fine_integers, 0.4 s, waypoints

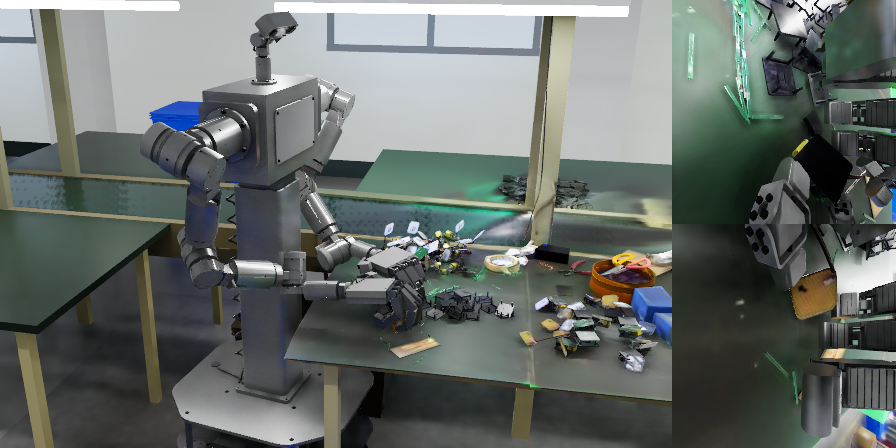R 411 -104 21, 33 17 -93, -86 46 -22, 30, tips -59 -70 134, -69 -116 136, -37 -113 121, -6 -90 64. L 391 -17 28, 16 -18 -97, 96 -22 19, 33, tips -57 88 123, -63 133 123, -35 145 125, -11 105 32. Base. Camera 850 -1634 867, -35 87 -34, 93 37 0
41087,-10354,2140,-14545,23437,-447,2980,-5900,-6961,13422,-6942,-11589,13627,-3681,-11339,12062,-563,-9014,6403,39144,-1702,2848,22795,17926,135,3305,-5657,8762,12317,-6339,13268,12330,-3539,14491,12451,-1101,10465,3242,0,0,0

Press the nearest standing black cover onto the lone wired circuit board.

40814,-10255,1890,-14620,23405,-454,2881,-5867,-6948,13423,-6915,-11534,13590,-3675,-11322,12047,-564,-9011,6395,39121,-1718,2676,22854,17950,264,3959,-5702,8648,12445,-6364,13328,12356,-3894,15359,12713,-1111,10467,3213,-15,10,6
